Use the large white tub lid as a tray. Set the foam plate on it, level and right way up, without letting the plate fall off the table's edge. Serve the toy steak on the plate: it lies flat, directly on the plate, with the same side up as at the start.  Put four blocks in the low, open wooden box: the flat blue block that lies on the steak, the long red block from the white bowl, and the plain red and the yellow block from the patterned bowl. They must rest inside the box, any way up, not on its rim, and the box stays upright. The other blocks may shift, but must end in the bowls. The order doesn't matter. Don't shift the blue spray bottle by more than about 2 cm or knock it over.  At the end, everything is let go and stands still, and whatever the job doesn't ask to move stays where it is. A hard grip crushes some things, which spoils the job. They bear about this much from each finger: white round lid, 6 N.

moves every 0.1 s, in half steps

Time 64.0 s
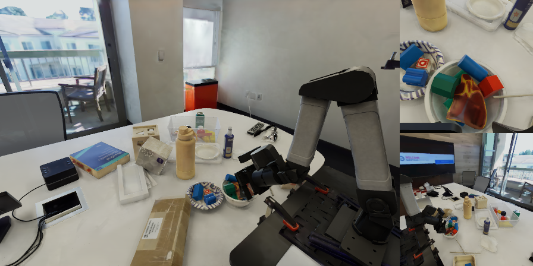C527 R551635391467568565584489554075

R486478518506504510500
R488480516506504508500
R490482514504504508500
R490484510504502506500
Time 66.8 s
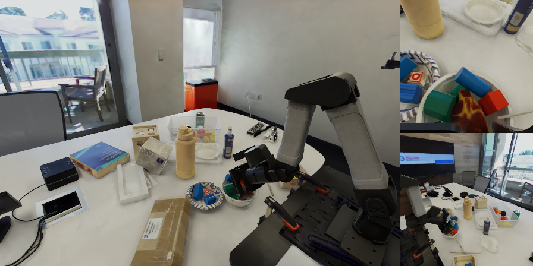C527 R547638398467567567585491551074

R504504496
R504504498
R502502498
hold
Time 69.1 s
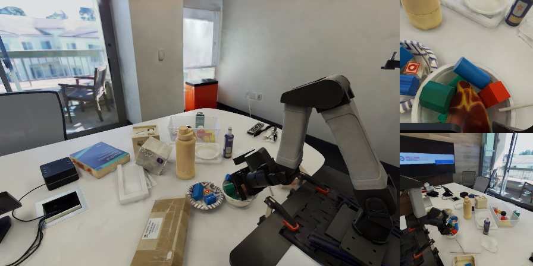C527 R549642397469569565585490552074

R502500500498500498495
R500500500498500498495
R500500500498500498491
R500500500500500498491
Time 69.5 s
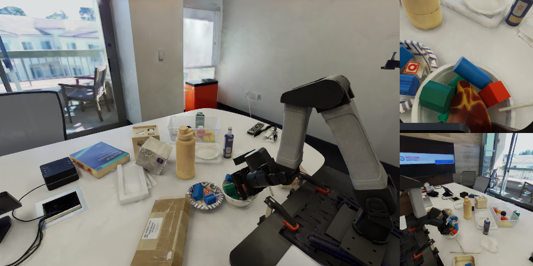C527 R549642397469569565585490552068

R502500500500500498495
R502500500500500498491
R502500500500500498495
R502500500500500498495
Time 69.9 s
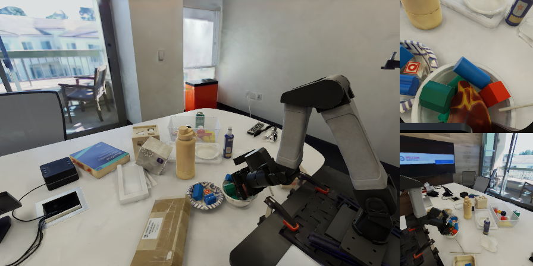C527 R549642397469569565585490552066

R500500500500500498495
R500500500500500498505
hold
hold
R496488506502500502500
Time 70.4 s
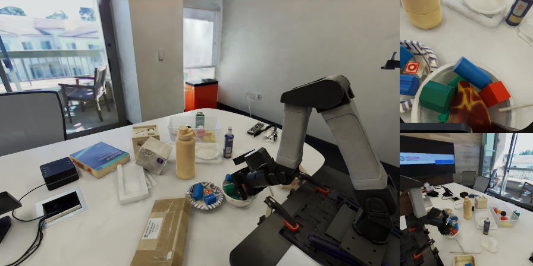C527 R549642397469570565585490552066

R490476510504500504500
R494458504502500502500
R498442500500500500500
R502426496498500498500
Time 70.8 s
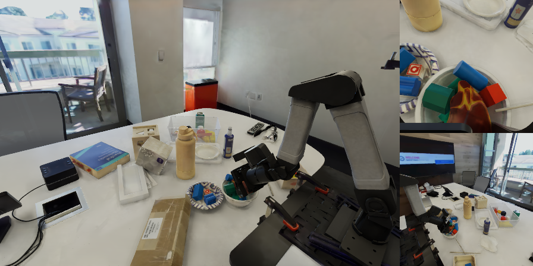C527 R549637397470570564585489552066

R508424492496500494500
R512420492494500494500
R510416496494500494500
R490430542504502500500
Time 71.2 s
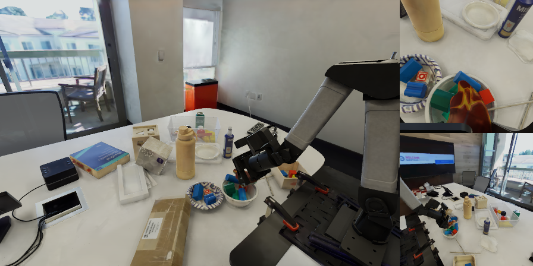C527 R549625396471572563585489552066

R469446584514504506500
R453470623522506510500
R445488637526508512500
R440494645528508512500
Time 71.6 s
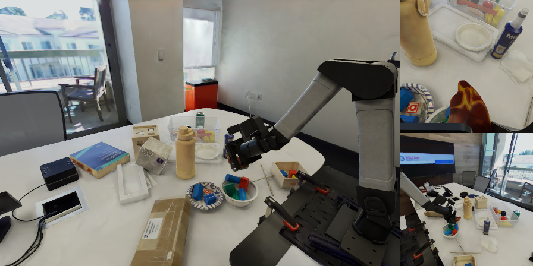C527 R543619414471566570587487548066

R436486653532508516500
R434478659534508518500
R434476661536508520500
R436480659536510520500
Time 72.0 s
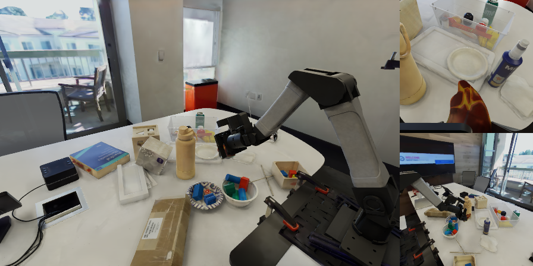C527 R533619437471555578589486543066

R438484655534510520500
R443500639530508518500
R451514625526506514500
R461538602516504510500
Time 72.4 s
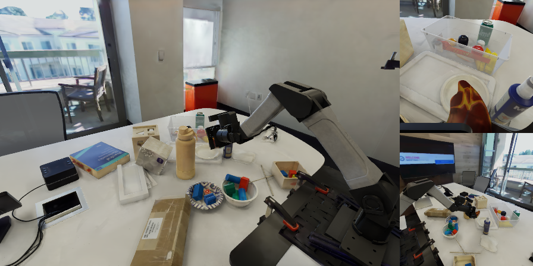C527 R523621459471543585592487538066

R469556586508502506500
R477568574
R483580564
R485584556
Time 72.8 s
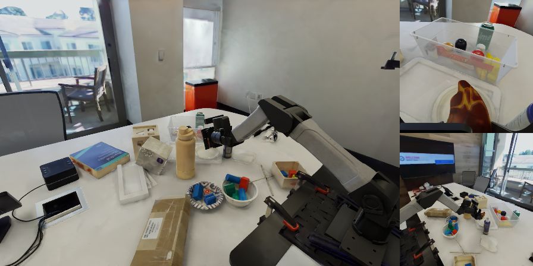C527 R519630472472539588593487535066

R485584552
R486570536500498502500
R488552526
R492542514
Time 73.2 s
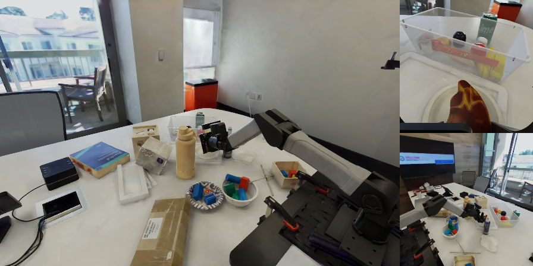C527 R518640478473540588593487534066

R492538512504496504500
R494538510504496504500
R496542508
R498532506
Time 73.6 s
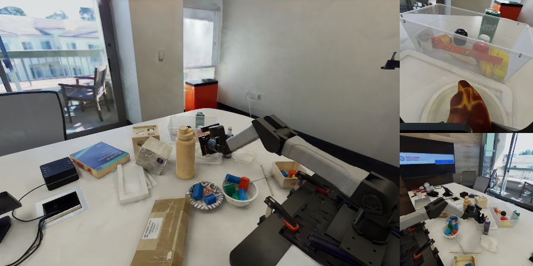C527 R517644479473539588593487535066

R498522504
R498512504
R498506506504498504500
R498508504504498504500
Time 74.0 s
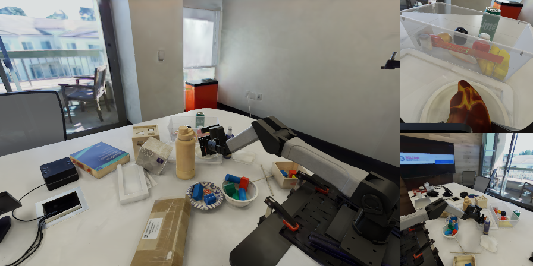C527 R517645479473539588593487535066

R500512502
R498510502
R498504504
R496496506504500504500
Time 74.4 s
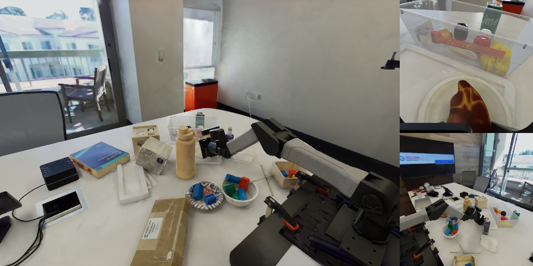C527 R517648479472540587593487536066

R494488506504500504500
R496488504
R498492502
hold
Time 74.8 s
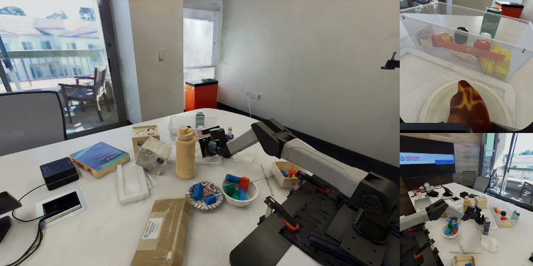C527 R517646480471538588593488536066

hold
hold
R500498500500500500514
R500498500500500500508
R500498500500500500506
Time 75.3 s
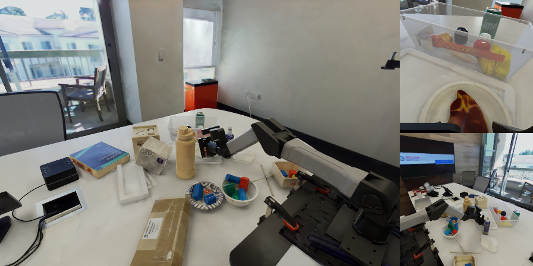C527 R517646480471538588593488536075

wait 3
R492462510504500504500
R486424520510500508500
R482402524514500510500
R478378530518500514500
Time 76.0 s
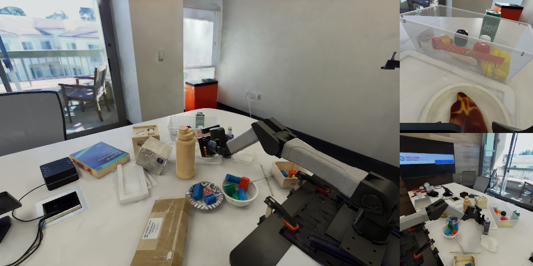C527 R516644481471536588593488535074

R482354512520500514500
R488342490518500514500
R504340456514502510500
R511336438512502510500
